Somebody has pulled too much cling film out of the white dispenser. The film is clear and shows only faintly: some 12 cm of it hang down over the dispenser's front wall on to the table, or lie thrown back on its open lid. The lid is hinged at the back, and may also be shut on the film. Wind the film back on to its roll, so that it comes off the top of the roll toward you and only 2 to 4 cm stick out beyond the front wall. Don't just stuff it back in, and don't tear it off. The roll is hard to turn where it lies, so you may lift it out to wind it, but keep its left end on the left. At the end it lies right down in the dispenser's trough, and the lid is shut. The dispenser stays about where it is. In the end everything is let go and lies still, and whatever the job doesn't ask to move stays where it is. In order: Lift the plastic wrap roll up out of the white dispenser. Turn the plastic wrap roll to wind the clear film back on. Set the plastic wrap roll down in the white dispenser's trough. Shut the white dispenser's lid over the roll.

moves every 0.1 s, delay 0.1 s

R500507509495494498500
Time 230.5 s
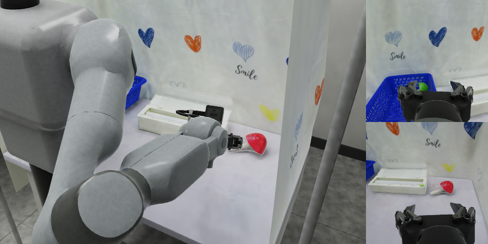C534 R525660461520558579597500476090e469593324 L419657553559525577579500439089e324638424

R499513517491487496500
R500513526490483494500
R500513528490483495500
R499511532490483495500e585487529
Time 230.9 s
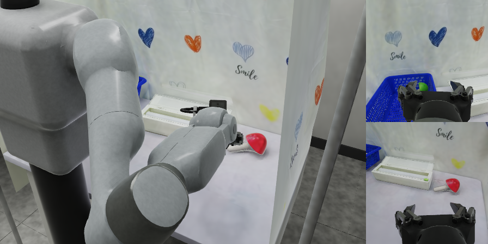C534 R525666468509568573600492494090e489593329 L419657553559525577579500439089e324638424

R499511533489483494500e588478537
R498512534488482494460
R499511535489482494460
R501508538489482494463
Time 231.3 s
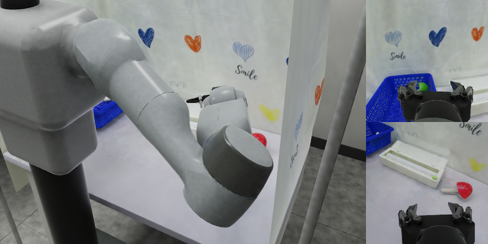C534 R524671480499578563597487518061e519585345 L419657553559525577579500439089e324638424

R500508538489482494483e568456575
R502507539489482493493e559449583
R501510537488483493500
R499507524492489496500
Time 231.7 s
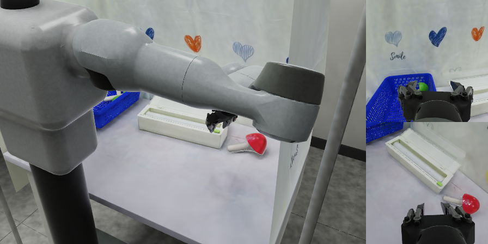C534 R525674494492587549590485541044e540571372 L419657553559525577579500439089e324638424

R500506524493489496500e517467560
R501508529491487496500e514460575
R505502525493489495500
R504503526493489495500
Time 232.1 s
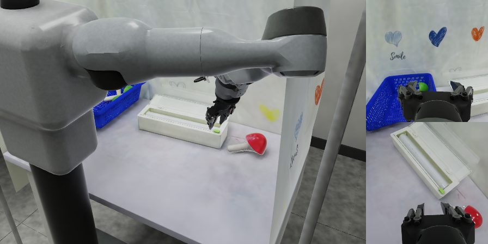C534 R525676504490591539582485555044e547559397 L419657553559525577579500439089e324638424

R502507529490487496500
R502504525494490496500e495476557
R502504526494489495500e489477558
R504509525490486495500
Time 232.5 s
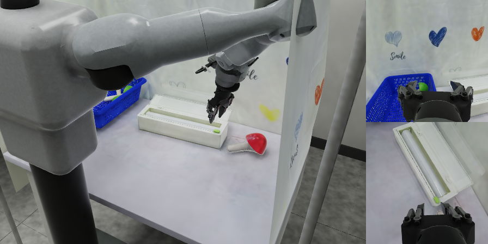C534 R525679512488595528572489568044e545551420 L419657553559525577579500439089e324638424

R506507535489484493500
R504508531490486494500
R501506522494490496500
R503507517494491496500e481498539
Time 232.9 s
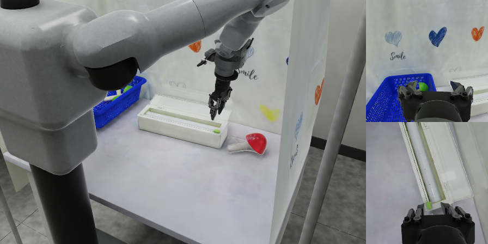C534 R527681524491599514558494581044e538547442 L419657553559525577579500439089e324638424

R503508513493490497500e480500538
R504507514493491496500
R503506509495494497500
R502507504496494498500
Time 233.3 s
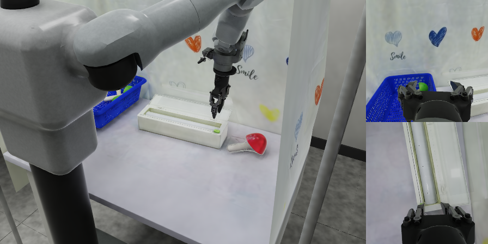C534 R527683528494600504548499588044e532548454 L419657553559525577579500439089e324638424

R504508500496495498500
R504508500496495498500
R503507500496495498500
R503507500496495498500
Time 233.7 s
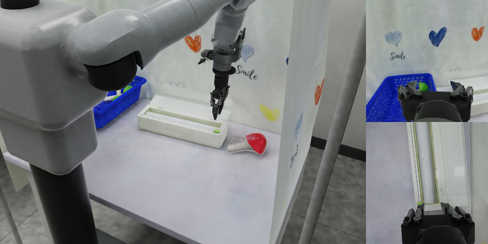C534 R529685528496600499541503591044e529550459 L419657553559525577579500439089e324638424

R503508500496495498500
R502506500498497499500
R500503500
hold
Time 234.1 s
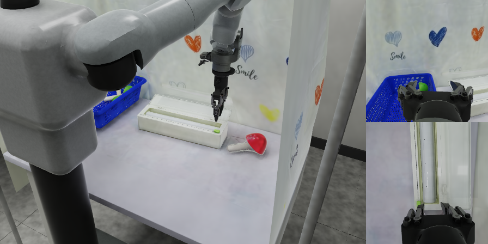C534 R529687529498600496537505593044e527551462 L419657553559525577579500439089e324638424

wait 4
R498511497499500500500
R496520495
R495518495498500501500
R497515497
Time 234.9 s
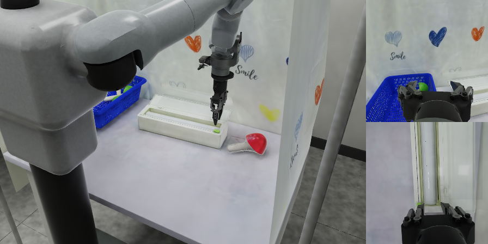C534 R528692527497600494537506593044e526554463 L419657553559525577579500439089e324638424

R499514500
R498512499
R498510499
R499508501
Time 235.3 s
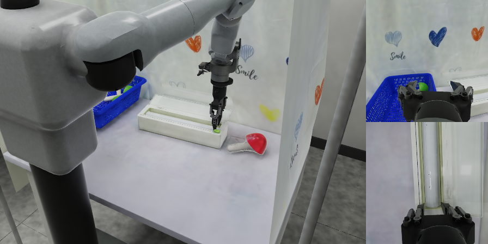C534 R528697527497600494537507593044e526557465 L419657553559525577579500439089e324638424

R499508501
R499507501
R498507500
R498507500
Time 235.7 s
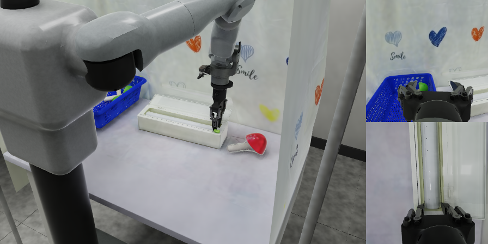C534 R528699527497600494537507592043e526559465 L419657553559525577579500439089e324638424

R498506500
R498506500
R498507500
R498507500
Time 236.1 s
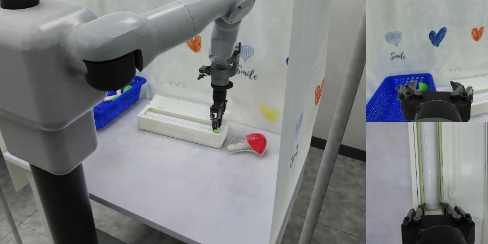C534 R529699527497600494538507592041e526560465 L419657553559525577579500439089e324638424

R497505499
R497505498500500500460
R497505498500500500460
R497504499500499500460
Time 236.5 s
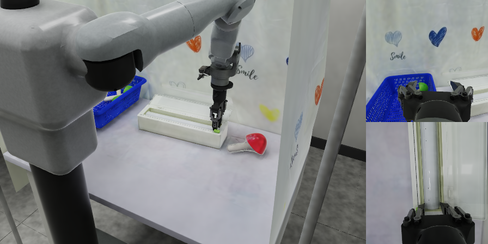C534 R529700527497600494538507592041e526559466 L419657553559525577579500439089e324638424

R497504499
R498504499
R498504499
R497504499
R497504499
R497504499
R497504499
R497504499
R498504499
R498504499
R498502499
R498500499
R498495499500500499490
R497491499499500497490
R497483500497500495490
R497478502495499494490
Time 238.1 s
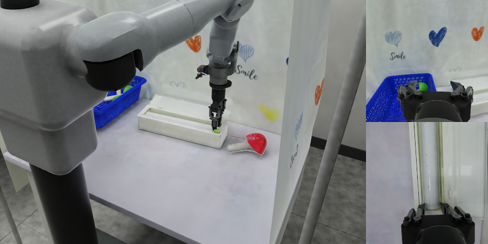C534 R528697526501600492538507592041e524557467 L419657553559525577579500439089e324638424

R497475504494499493490
R496474505495500492490
R500478504496500494490
R503482502496499496490
